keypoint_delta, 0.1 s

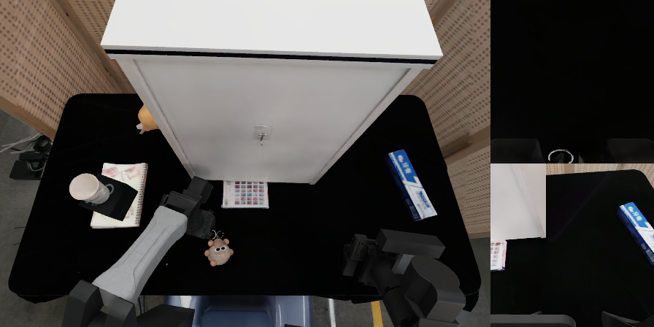R 270 587 16, 10 69 72, 99 0 -13, 73. L -98 788 88, -1 100 -3, 26 4 96, 18. Camera 800, 1 93 37, 100 -1 0

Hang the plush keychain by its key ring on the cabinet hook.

R500500500500500500500500500 L501503500497500496499500505
